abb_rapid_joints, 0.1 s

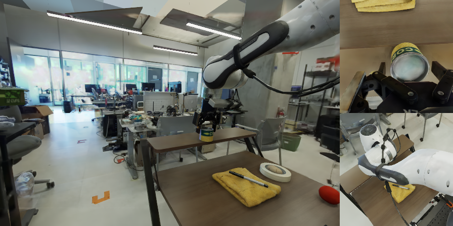R joints 6 60 1 -59 -3 125 9, 796 100 165, 9 0 -100, 0 100 0, 89. Camera 267 526 368, 90 -39 -17, -39 -92 3
MoveAbsJ [6.5,60.2,1.2,-59.0,-2.7,124.8,8.6], vmax, fine, tool0;
g_MoveTo 88.8;

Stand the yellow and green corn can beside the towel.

MoveAbsJ [6.4,59.5,1.2,-60.4,-2.7,125.3,8.5], vmax, fine, tool0;
g_MoveTo 48.8;
